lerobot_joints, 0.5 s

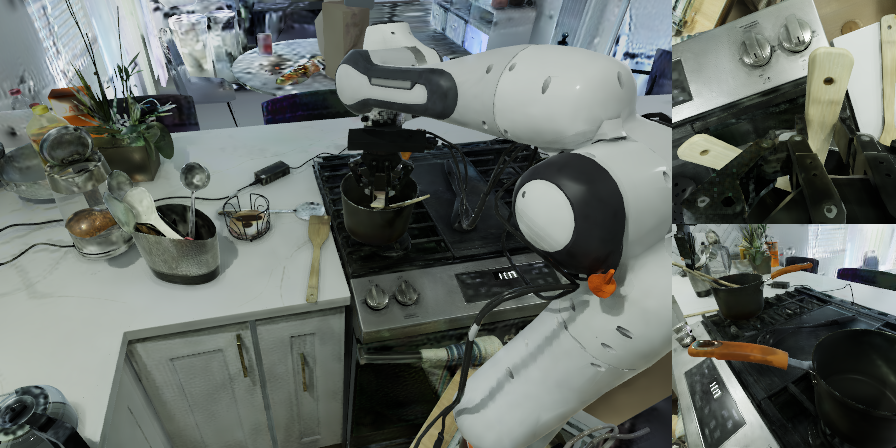R joints -19 -13 -10 -116 1 96 32, 406 -209 217, -10 12 -99, 87 49 -3, 24. Camera 8 440 758, 49 -61 -63, -78 -62 0
{"j1.pos": -18.6, "j2.pos": -12.6, "j3.pos": -9.6, "j4.pos": -116.1, "j5.pos": 1.4, "j6.pos": 96.0, "j7.pos": 31.6, "grip.pos": 28}

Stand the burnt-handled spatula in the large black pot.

{"j1.pos": -19.7, "j2.pos": -3.8, "j3.pos": -12.4, "j4.pos": -107.2, "j5.pos": 7.4, "j6.pos": 87.6, "j7.pos": 24.6, "grip.pos": 0}
